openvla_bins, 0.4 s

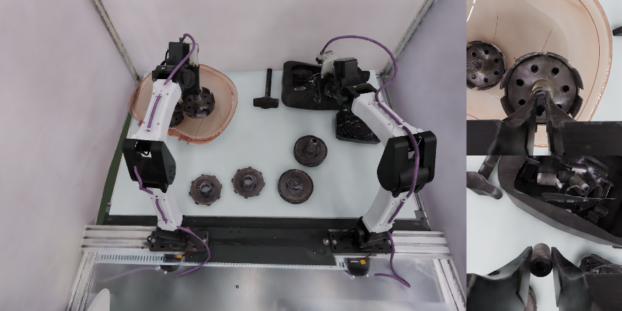R 314 -229 973, -18 -38 91, 94 -33 5, 24. L -138 -234 944, 12 -25 96, 99 4 -11, 9. Camera 950, -6 -46 -88

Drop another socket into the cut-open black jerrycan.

142 90 145 139 130 144 0 121 147 169 127 127 127 0
